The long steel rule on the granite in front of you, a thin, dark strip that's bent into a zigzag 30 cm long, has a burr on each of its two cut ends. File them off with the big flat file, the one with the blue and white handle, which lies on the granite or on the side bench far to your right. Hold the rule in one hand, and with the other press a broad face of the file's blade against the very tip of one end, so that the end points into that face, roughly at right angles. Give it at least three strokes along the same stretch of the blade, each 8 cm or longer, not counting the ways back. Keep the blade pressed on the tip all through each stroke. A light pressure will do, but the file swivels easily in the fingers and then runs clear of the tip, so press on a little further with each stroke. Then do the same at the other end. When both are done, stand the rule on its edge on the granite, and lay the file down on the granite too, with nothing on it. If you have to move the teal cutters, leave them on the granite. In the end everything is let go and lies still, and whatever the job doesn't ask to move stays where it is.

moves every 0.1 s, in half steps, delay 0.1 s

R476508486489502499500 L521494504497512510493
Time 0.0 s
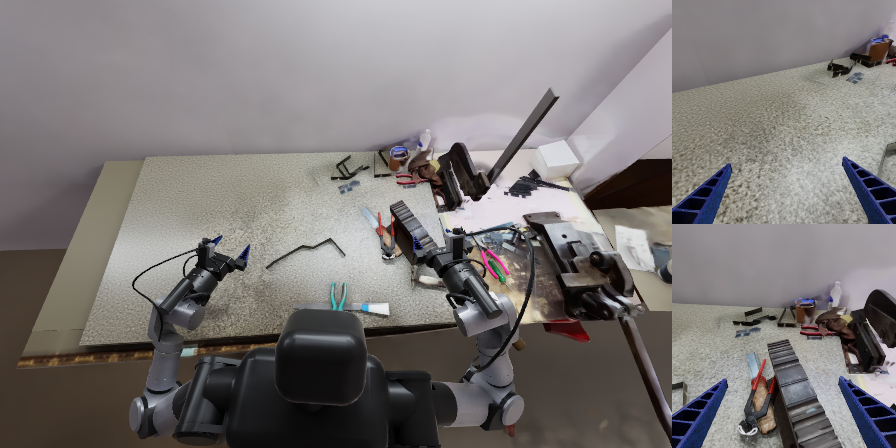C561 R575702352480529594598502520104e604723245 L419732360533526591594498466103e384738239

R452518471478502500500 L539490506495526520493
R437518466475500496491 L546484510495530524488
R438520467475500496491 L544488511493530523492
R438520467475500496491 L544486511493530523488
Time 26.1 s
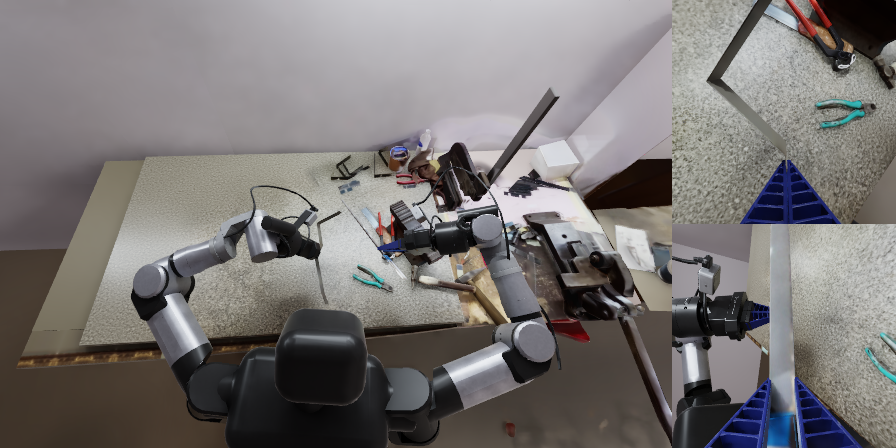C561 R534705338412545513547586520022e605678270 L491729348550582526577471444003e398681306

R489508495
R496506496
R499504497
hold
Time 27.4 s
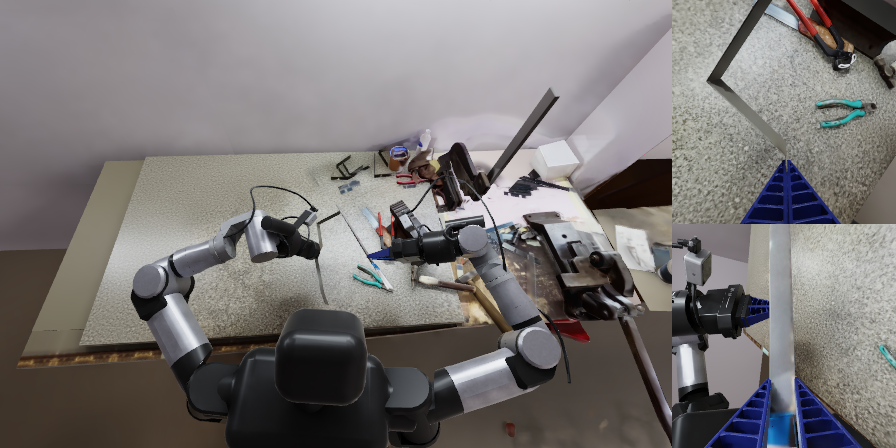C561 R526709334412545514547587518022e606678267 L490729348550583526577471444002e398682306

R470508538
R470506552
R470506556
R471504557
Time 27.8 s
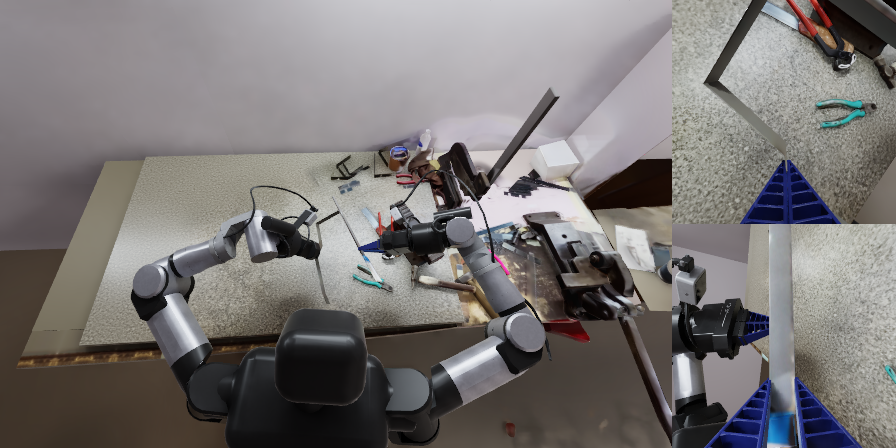C561 R520711343412545513547587518022e603682276 L490729348550582526577471444003e398682306

R471504557
R471504557e459524555
R478504549e461522546
R479500541
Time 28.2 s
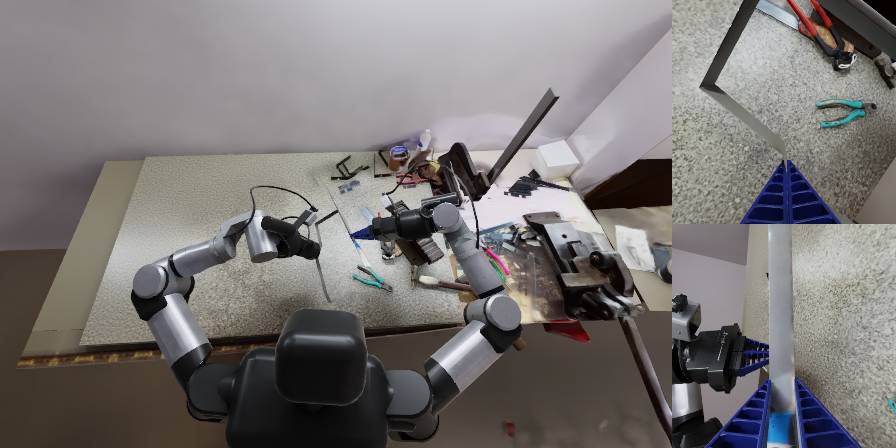C561 R514712354412545513547586518022e596685286 L490729348550582526577471444003e398682306

R496498503
R513500466
R521502441
R521502432
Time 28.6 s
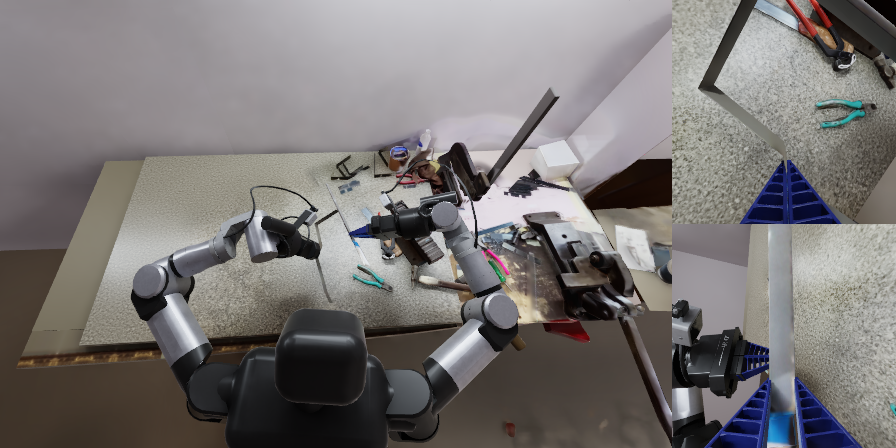C561 R515712353412545513547587518022e596686286 L490729348550582526577471444003e398682306

R514502449
R514502449
R518502437
R515504447
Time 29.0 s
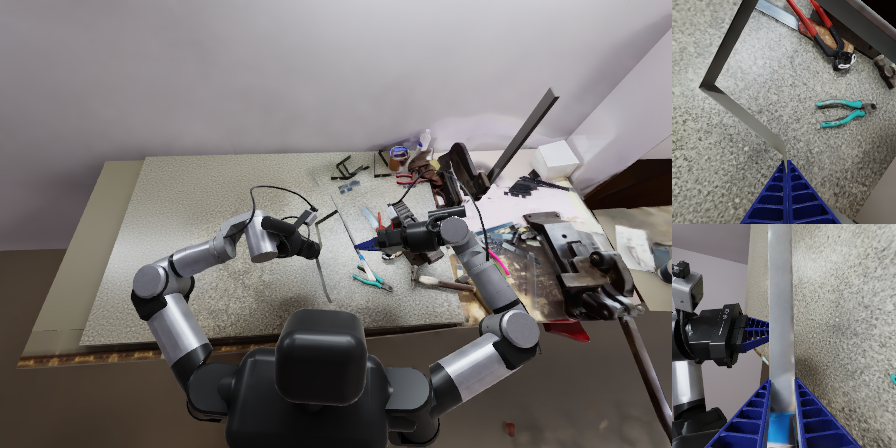C561 R519712341412545513546587518022e603684276 L490729348550582526577471444003e398682306

R511504456
R513502453
R500504482
R485506517
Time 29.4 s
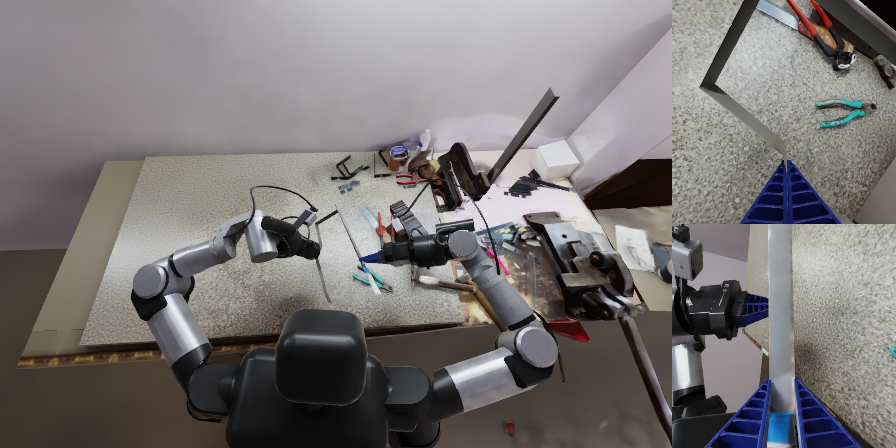C561 R521712333412545513547587518022e607681268 L490729348550582526577471444003e398682306

R476504544e480534548
R477502555e474536556
R475498559
R477498560
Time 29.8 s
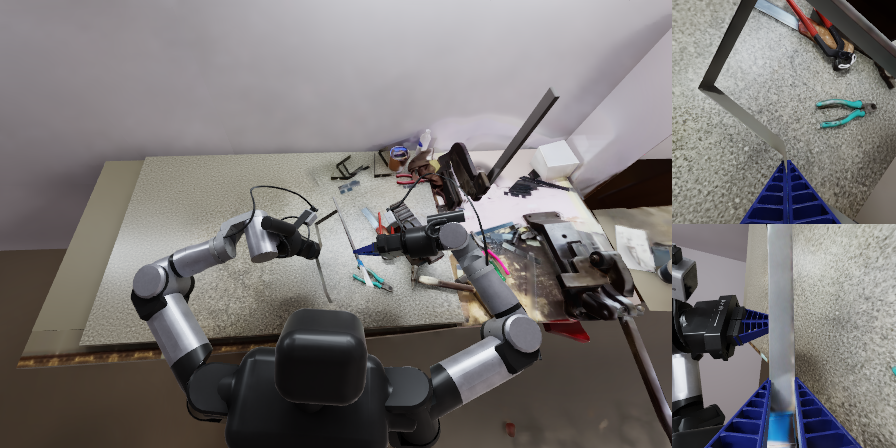C561 R517713341412545513547587518022e603686276 L490729348550582526577471444003e398682306

R478500561
R478500561
R481500551
R486500542
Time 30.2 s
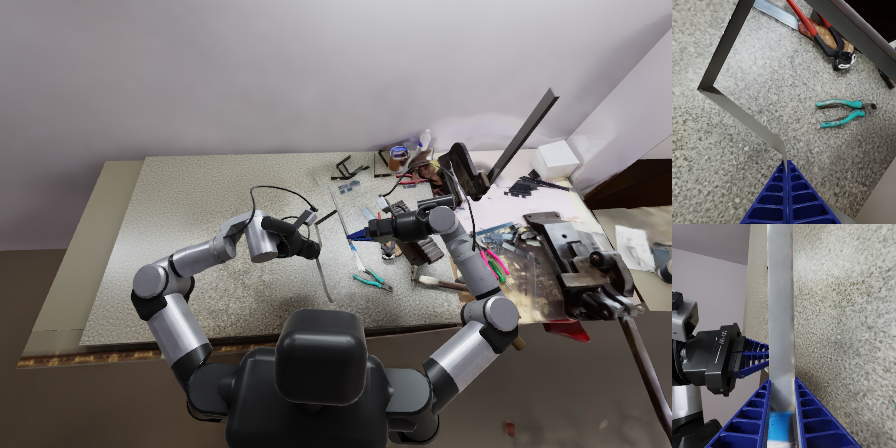C561 R512713353412545513546587518022e596688286 L490729348550582526577471444003e398682306

R498502504
R508502466
R513506437
R514506428
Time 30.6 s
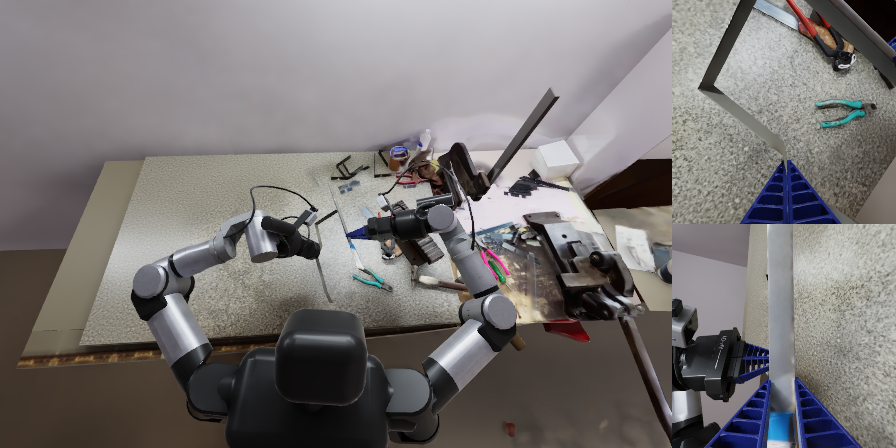C561 R512713352412545514547587518022e596688286 L490729348550582526577471444003e398682306

R509506446
R507506454e525504463
R507504454e523504462
R509504455
